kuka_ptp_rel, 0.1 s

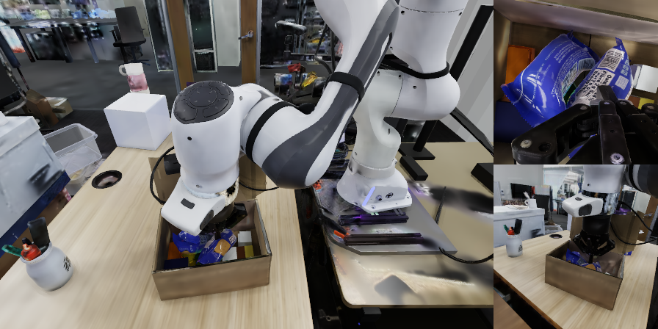R joints 69 8 -35 -132 -10 136 -64, 433 252 92, 4 -21 -98, -96 -27 2, 0. Camera 370 591 537, 0 -80 -60, -100 0 0

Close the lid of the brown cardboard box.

PTP_REL {A1 0.06, A2 0.06, A3 -0.09, A4 0.07, A5 0.07, A6 0.00, A7 -0.08}
GRIP(0.4)
